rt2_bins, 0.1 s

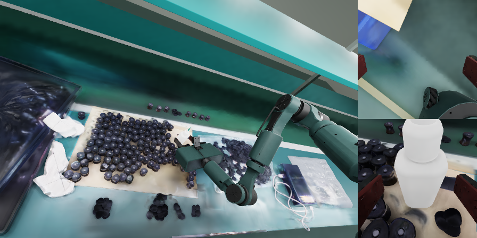R 639 -406 51, 88 -10 -47, -11 -99 0, 62. L 326 425 -103, 47 1 -88, 26 -96 13, 86. Base. Head -34 56. Camera 425 -22 577, 43 -56 -71, -43 -82 38

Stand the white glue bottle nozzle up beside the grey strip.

0 115 130 136 128 128 129 71 128 128 128 128 128 128 0 128 128 128 128 128
